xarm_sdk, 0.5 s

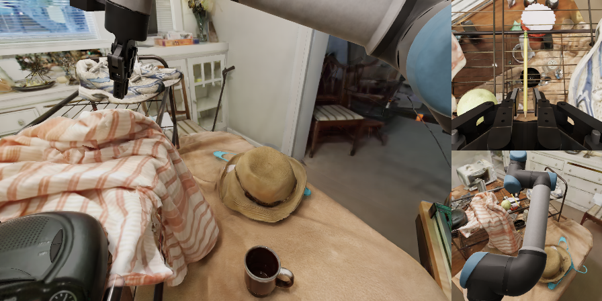R 831 243 395, 29 18 -94, 62 -79 4, 20. Camera 385 531 520, 45 -73 -52, -85 -52 -2
arm.set_servo_cartesian([831.2, 243.0, 394.7, 177.8, -19.8, 38.9])
arm.set_gripper_position(202)

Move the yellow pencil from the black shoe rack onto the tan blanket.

arm.set_servo_cartesian([862.4, 266.5, 336.1, 178.0, -21.8, 38.8])
